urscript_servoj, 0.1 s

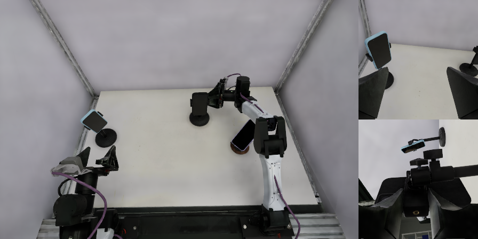R joints 3 145 115 9 -76 77, 538 -95 177, 17 98 -9, -14 -6 -99, 36. L joints 2 5 27 -8 3 -9, 210 305 316, 98 0 19, -3 -99 14, 91. Camera -81 20 904, 57 2 -82, -1 -100 -2
servoj([0.0563, 2.5241, 2.0049, 0.1516, -1.3180, 1.3514]) # right
rq_move(155) # right
servoj([0.0362, 0.0886, 0.4649, -0.1476, 0.0519, -0.1497]) # left
rq_move(0) # left

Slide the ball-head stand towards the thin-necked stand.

servoj([0.1013, 2.4154, 1.9421, 0.2499, -1.1752, 1.4841]) # right
rq_move(255) # right
